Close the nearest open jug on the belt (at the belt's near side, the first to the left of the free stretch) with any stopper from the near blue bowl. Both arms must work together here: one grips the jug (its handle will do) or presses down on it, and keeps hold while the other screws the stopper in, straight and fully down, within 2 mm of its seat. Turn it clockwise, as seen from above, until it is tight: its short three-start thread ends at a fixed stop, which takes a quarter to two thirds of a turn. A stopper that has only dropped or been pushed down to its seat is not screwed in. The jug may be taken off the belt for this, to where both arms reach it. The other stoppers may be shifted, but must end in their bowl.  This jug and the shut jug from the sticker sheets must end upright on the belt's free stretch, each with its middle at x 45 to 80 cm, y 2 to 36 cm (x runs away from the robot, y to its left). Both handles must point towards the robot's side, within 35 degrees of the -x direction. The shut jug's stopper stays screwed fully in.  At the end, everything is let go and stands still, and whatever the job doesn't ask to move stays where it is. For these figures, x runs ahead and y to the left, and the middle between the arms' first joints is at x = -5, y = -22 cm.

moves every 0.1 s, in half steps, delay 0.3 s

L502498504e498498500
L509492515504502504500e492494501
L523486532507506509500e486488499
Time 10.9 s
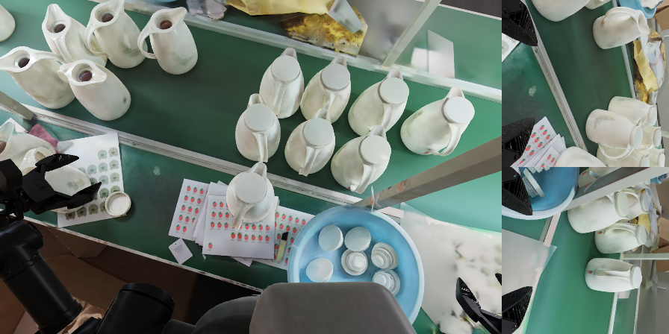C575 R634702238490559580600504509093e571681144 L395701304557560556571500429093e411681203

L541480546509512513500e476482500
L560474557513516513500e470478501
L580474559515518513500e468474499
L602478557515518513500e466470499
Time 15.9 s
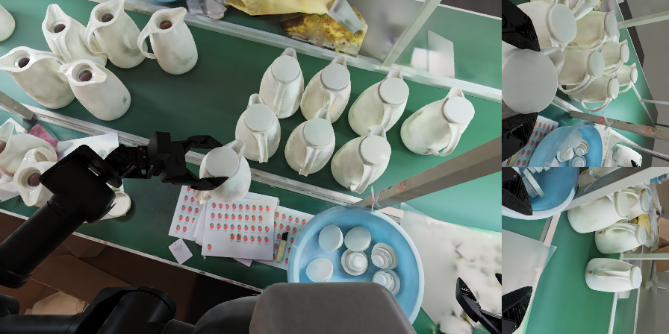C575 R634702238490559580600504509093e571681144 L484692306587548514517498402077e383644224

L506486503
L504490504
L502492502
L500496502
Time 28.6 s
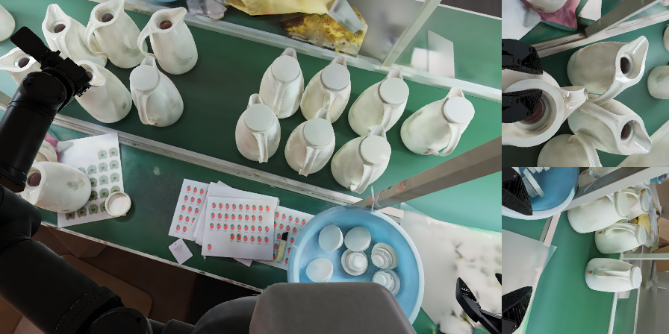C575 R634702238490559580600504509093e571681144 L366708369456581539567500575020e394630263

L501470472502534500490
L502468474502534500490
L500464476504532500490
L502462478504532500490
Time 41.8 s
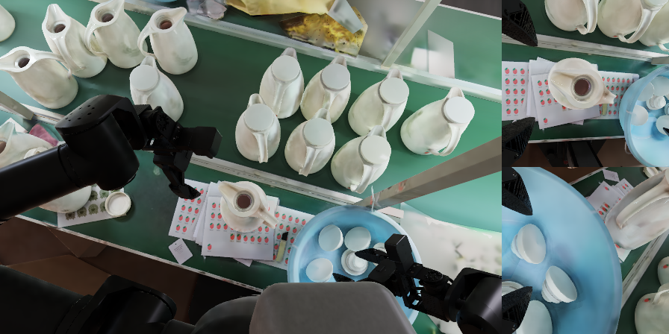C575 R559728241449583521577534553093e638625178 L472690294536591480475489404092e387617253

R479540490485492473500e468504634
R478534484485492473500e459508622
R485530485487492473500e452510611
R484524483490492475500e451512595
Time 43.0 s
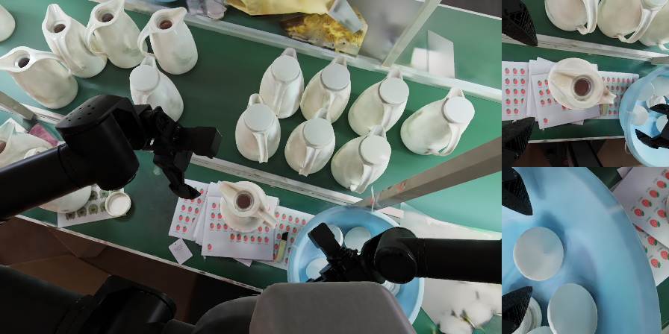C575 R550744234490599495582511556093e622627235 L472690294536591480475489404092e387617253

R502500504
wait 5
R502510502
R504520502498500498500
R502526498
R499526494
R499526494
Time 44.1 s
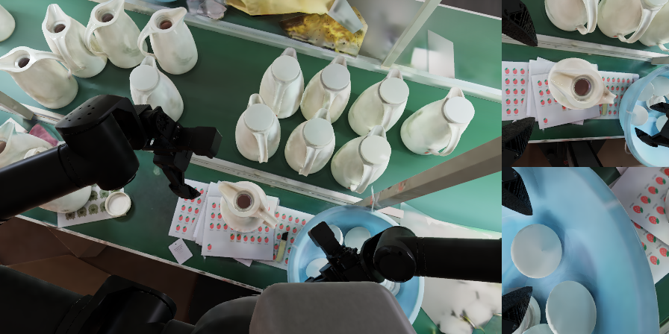C575 R550745236491599496582510556093e622628236 L472690294536591480475489404092e387617253

R499526494
R497526494
R497526492
R497518492
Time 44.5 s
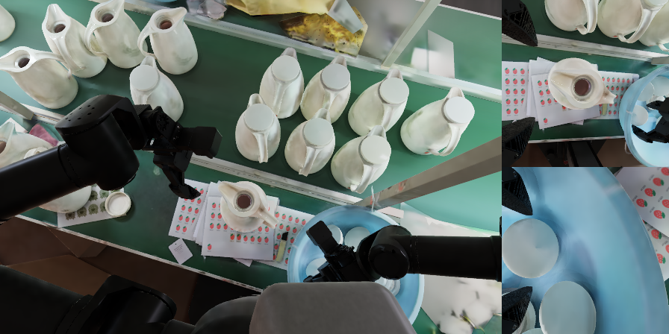C575 R550750236491599495582510556093e620631237 L472690294536591480475489404092e387617253

R499508492
R500502496500498500466
R500502496500498500466
R500500496498498500470
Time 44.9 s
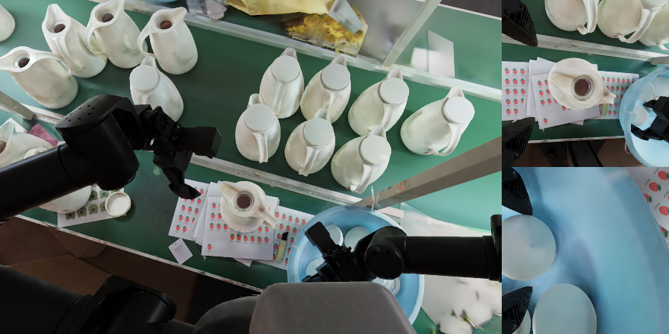C575 R550754235491599495582510556093e619633238 L472690294536591480475489404092e387617253

R499500494498500500483
R500474498500500500482
R500448498500500500482
R492420505504498504490
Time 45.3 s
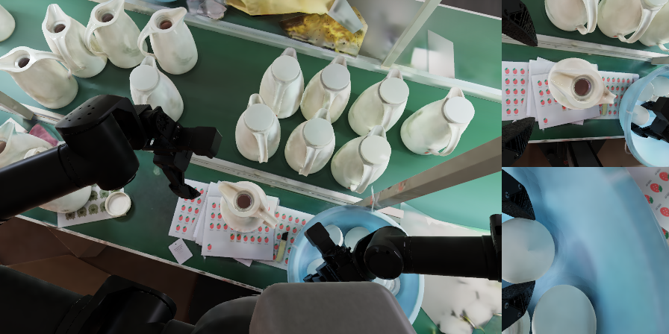C575 R550754235491599494582510556077e619633238 L472690294536591480475489404092e387617253

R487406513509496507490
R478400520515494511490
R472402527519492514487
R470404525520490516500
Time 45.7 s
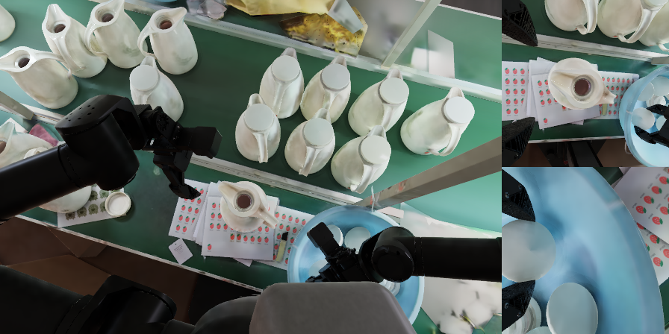C575 R550743235490599495582511557074e622627235 L472690294536591480475489404092e387617253

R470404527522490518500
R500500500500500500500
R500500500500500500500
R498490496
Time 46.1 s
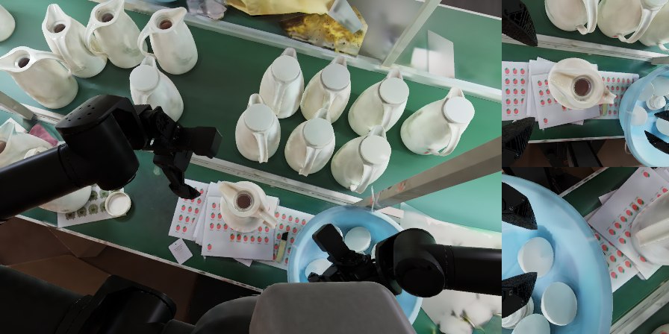C575 R544724239480598507577511562059e628617229 L472690294536591480475489404092e387617253

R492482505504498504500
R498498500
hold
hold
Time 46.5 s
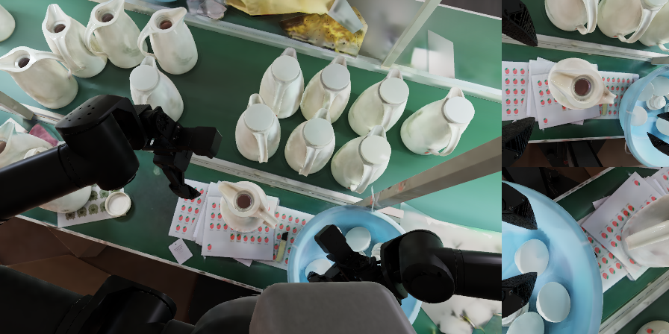C575 R544721240479597508577511563059e629616226 L472690294536591480475489404092e387617253

R502510498498500498534
R505522493496500496534
R509530493493502495527
R509530493493502493512
R508530495493500493500
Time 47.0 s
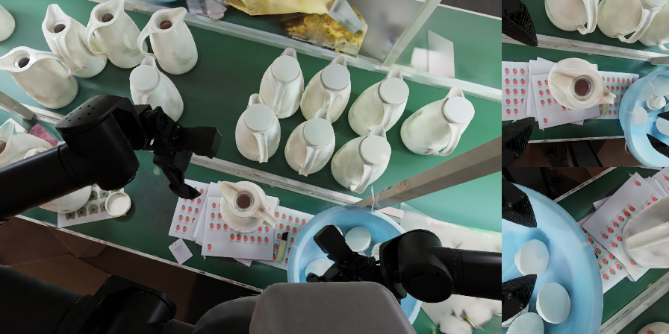C575 R544722240479598508577511563072e629616227 L472690294536591480475489404092e387617253

R507530493493500495500
R509530493493502495500
R509530491493502495500
R509530493493502495500
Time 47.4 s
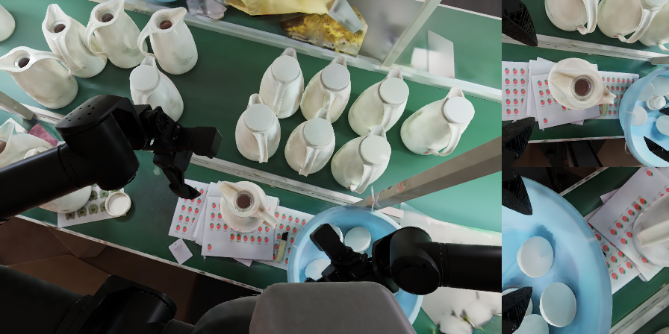C575 R545728239483599504578511562093e626618231 L472690294536591480475489404092e387617253

R509530493493502493500
R509530493493502493500
R507530493493500495500
R509532493493502495500
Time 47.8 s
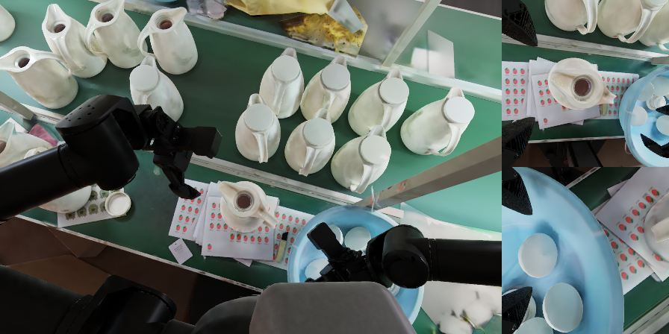C575 R547734237487599500578510561093e624621234 L472690294536591480475489404092e387617253

R509532491493502495500
R509530491493502493500
R507528493493502493500
R504528496
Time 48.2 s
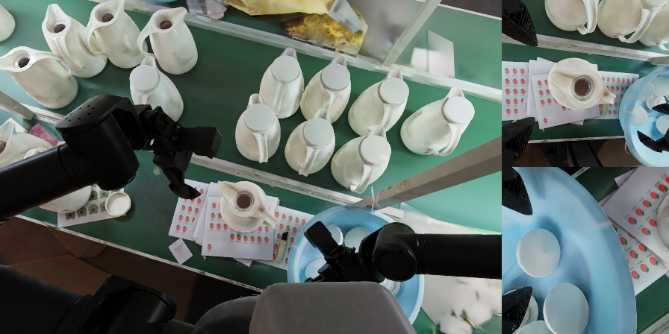C575 R548739236491600496579510560093e621624238 L472690294536591480475489404092e387617253

R504528496
R502528496
R500528496
R500528496
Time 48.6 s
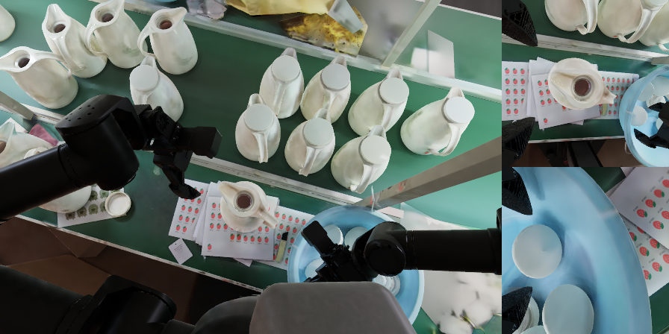C575 R549745235495600493580509559093e618627241 L472690294536591480475489404092e387617253

R500528496
R500528496
R500528496
R502520496
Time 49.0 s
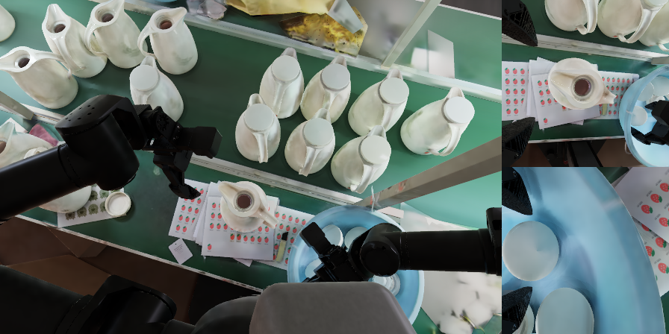C575 R549750235495600493580509559093e617631241 L472690294536591480475489404092e387617253

R502510498
R502502500500500500465
R500502500500500500465
R500500500500500500470
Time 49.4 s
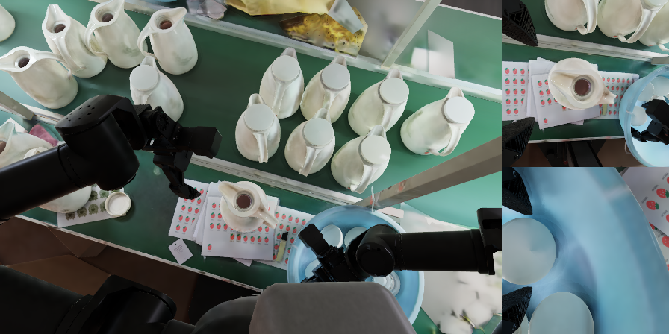C575 R549754234495600492580509559093e616634242 L472690294536591480475489404092e387617253

R500500500500500500482
R502500500500500500482
R502500500500500500482
R500466500
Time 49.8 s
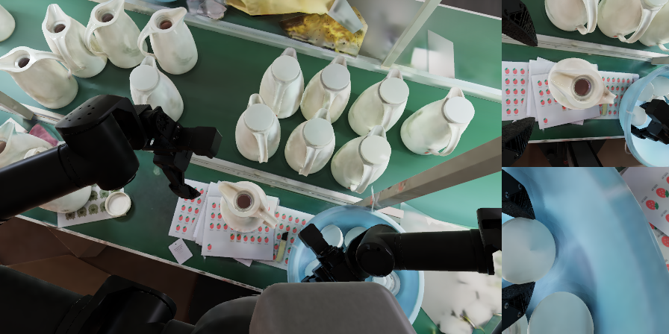C575 R549754234495600493580509559077e616633241 L472690294536591480475489404092e387617253

R500434500
R484406518509496509490
R471396531520492516490
R459400538526490522490
R456410540529490525490
R454414543529490527490
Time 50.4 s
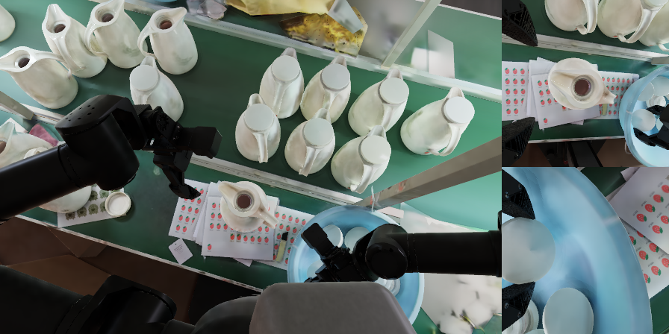C575 R547741235491600495579510561077e620626238 L472690294536591480475489404092e387617253

R454414541529490525490
R454412541531490525490
R454412541531490525490
R459422536526492524490
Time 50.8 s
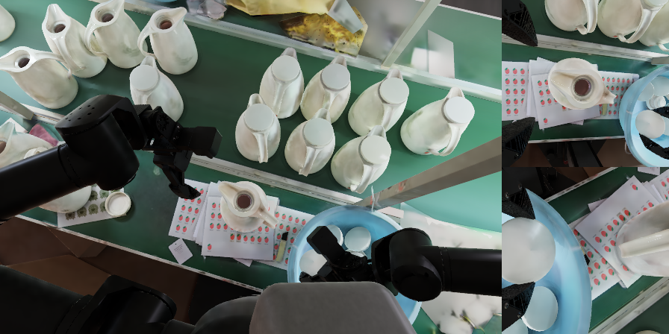C575 R539724243474596513573511568077e628618229 L472690294536591480475489404092e387617253

R465432531522492520490
R482462518513496511490
R495484507
hold
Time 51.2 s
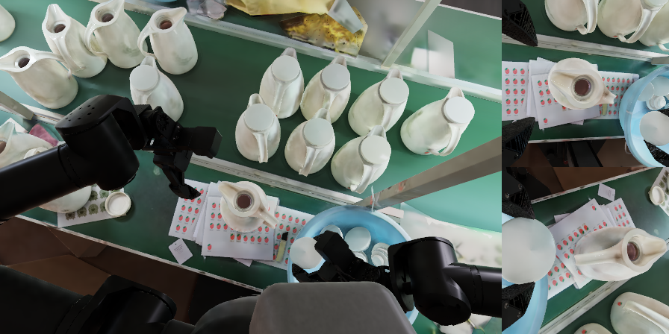C575 R530708250457586528566509575077e633615219 L472690294536591480475489404092e387617253

hold
hold
hold
R496500502500498500490e499500506
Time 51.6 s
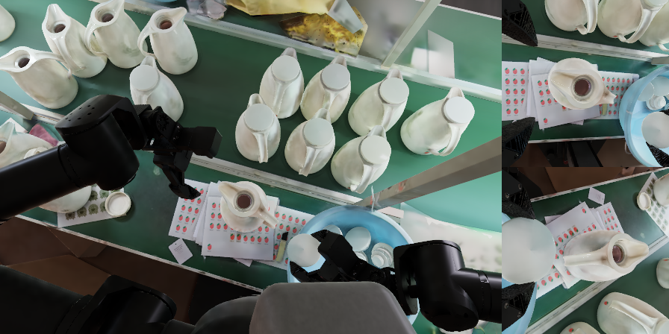C575 R528705252454583531565508576077e634615217 L472690294536591480475489404092e387617253

R486502501502492500490e495508515
R472504499506484501490e490522523
R456506498508476503490e487536531
R442506500511472505490e481552538
R428500505513470507490e476566540
R416494508513470511490e470578539
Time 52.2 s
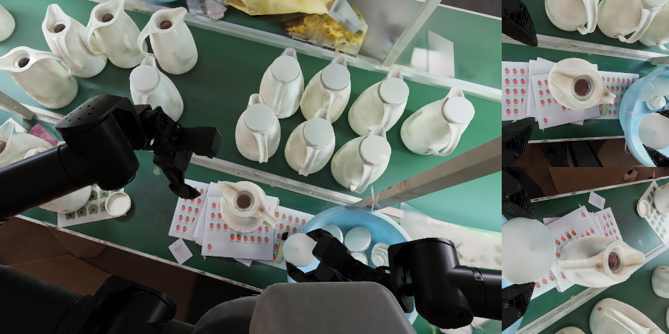C575 R525705251451582530558506581077e633618220 L472690294536591480475489404092e387617253

R407486519515474515490e465590531
R406480529518480516490e460600524
R407474539516486519490e455608512
R416468550514496521490e452610499
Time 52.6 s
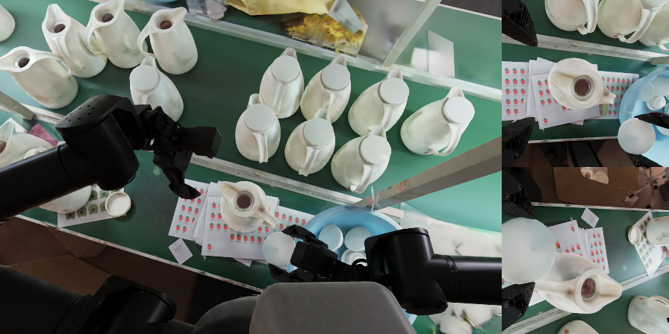C575 R510705253441577526539499592077e627631227 L472690294536591480475489404092e387617253

R431466561512504521490e450608485
R450470567508510519490e447604475
R471474573504518518490e447596467
R489484571499522514490e450584461
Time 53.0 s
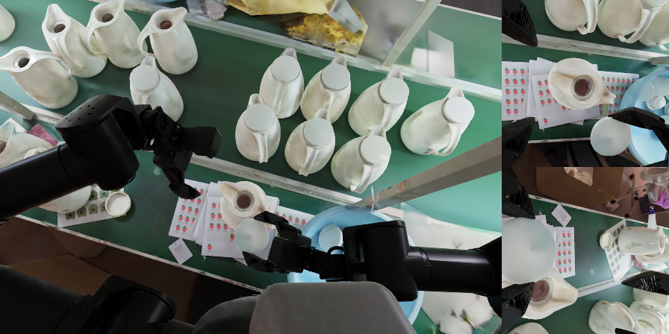C575 R494699262431566530532491594077e618652229 L472690294536591480475489404092e387617253

R504494564497522510490e454570460
R511502555495520509490e462556461
R514506541495516507490e473540468
R510506523496510504490e484524477
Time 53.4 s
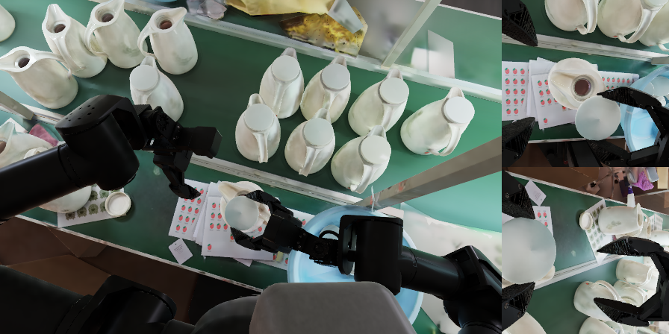C575 R489695276429558540544491590077e609669223 L472690294536591480475489404092e387617253

R505502508498504502490e495510488
hold
hold
hold
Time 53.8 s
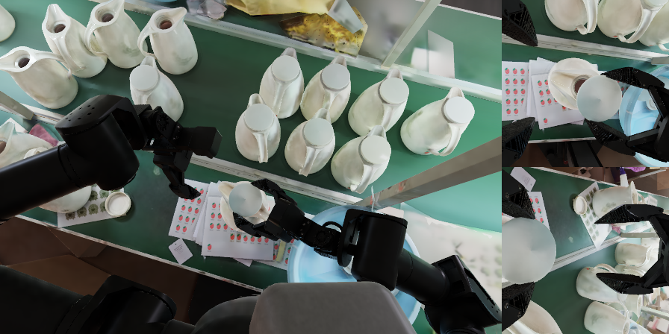C575 R491696283431556545552495585077e604677218 L472690294536591480475489404092e387617253

hold
R496510502
R493520507
R493528507
R492530505498502500490
R494530505
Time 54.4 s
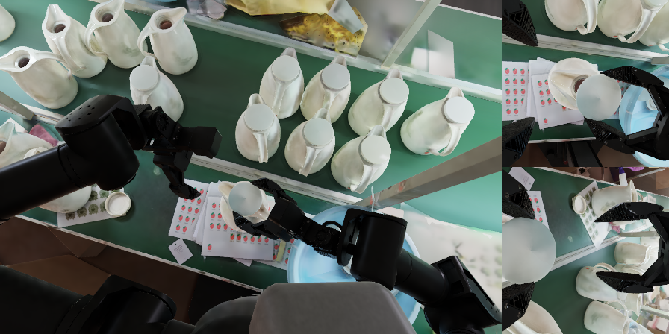C575 R491697284431556546552495585077e603677218 L472690294536591480475489404092e387617253

R496530502
R498528500
R502530498
R502522496
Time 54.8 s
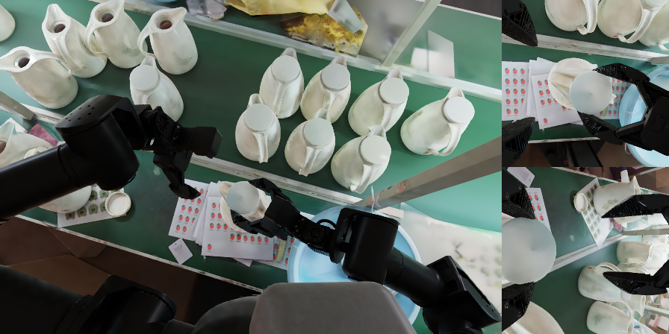C575 R489702285431555546553496585077e603678217 L472690294536591480475489404092e387617253

R502516498
R500514500
R502514500
R502516498
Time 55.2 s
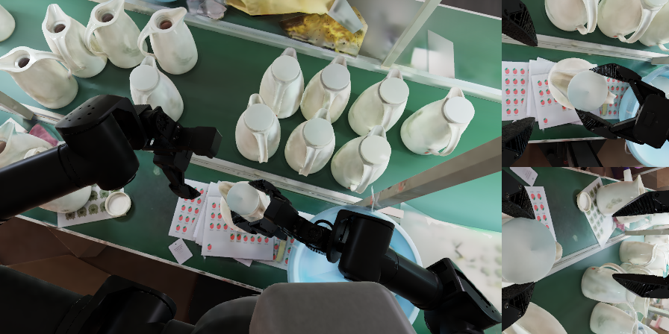C575 R489706285431556546553496585077e604678215 L472690294536591480475489404092e387617253

R502514496498498500517
R502510498500500500517
R504506502500500498514
R502502498500500498507
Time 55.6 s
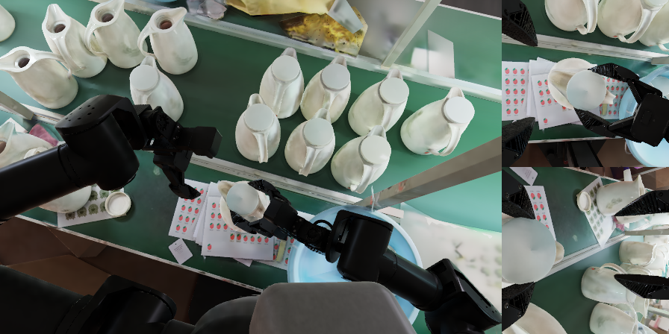C575 R489707285430555546553496585077e604678215 L472690294536591480475489404092e387617253

R511492493
R521482486
R527480483
R527478485
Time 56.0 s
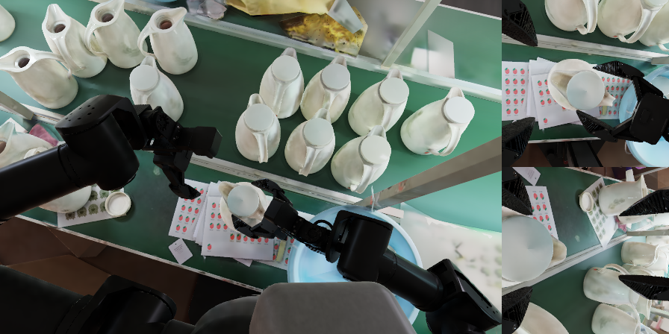C575 R490708285431556546553496585093e605677214 L472690294536591480475489404092e387617253

R517488490
R506494497
R502500500
hold
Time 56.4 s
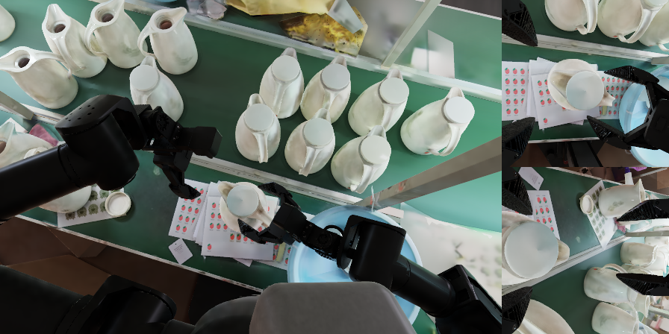C575 R494704282431556546553496585093e608676212 L472690294536591480475489404092e387617253

hold
R507506493498502500500 L506504497500492504500
R517512486 L513510493499482508500
R521518484498502500500 L517510488499480512500
R513514489 L509506493501488508500
R513514487498502500500 L509506493501490508500
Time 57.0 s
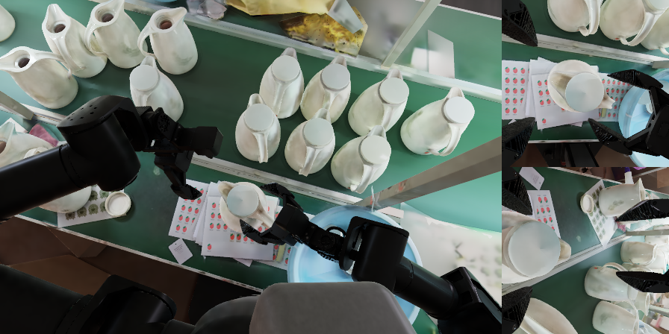C575 R496705281431556546553496584093e610676211 L473690293536591482480488403092e388616254

R515512485498504502500 L513512493499482508500
R520520482 L515512491501480510500
R513512489 L510506497501488508500
R513516487498502498500 L510506497501488508500
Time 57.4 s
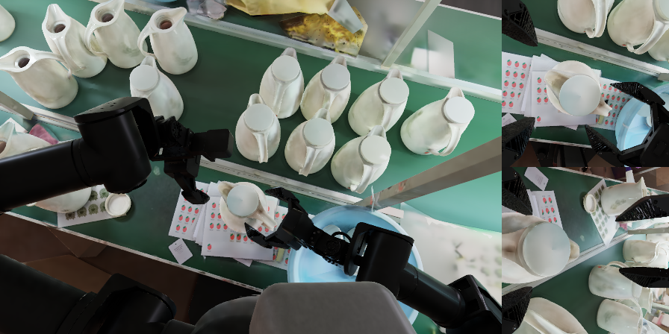C575 R499707279432556547555497584093e613675206 L475692292533593486493487401092e391611259

R513518487 L514510495501482508500
R517524484496502500500 L515510491499480510500
R511516487 L510506497499488508500
R511518489 L508508499501488508500
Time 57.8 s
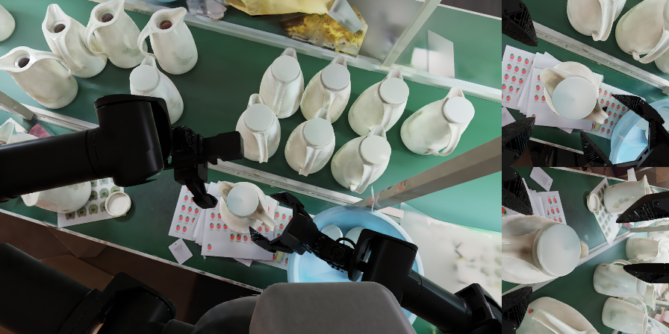C575 R502710277432556548556498583093e615674202 L478694290529595490506488401092e396606264

R513522491 L512510495501482508500
R517530486 L513512491499480510500
R511522491 L510510495499486506500
R511522489498502498468 L508510495499486508500
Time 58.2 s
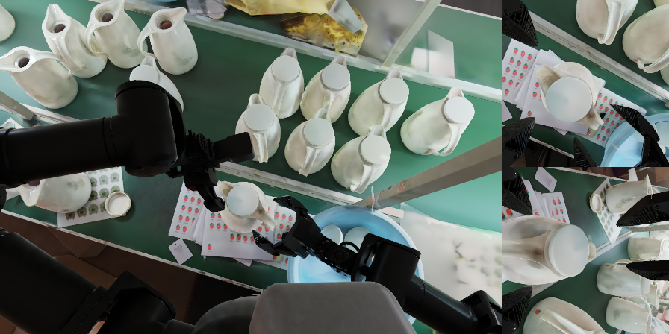C575 R504713275432556547557499582093e617672198 L480696289524597493519489402092e401603269

R513522489498502500468 L511512493499482510500
R517528486498502500472 L513514493499480510500
R513522491498502498486 L508510495501486506500
R511522489 L506508495501488506500
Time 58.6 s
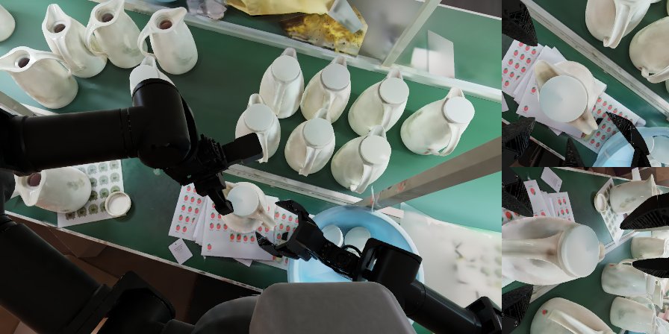C575 R506716273432556548557499582082e619671195 L483697288520598496531490406092e406600273

R511518493 L509508493499486508500
R513522491 L509510493499486508500
R511520491 L508510497501486506500
R509518491 L506508495501488506500
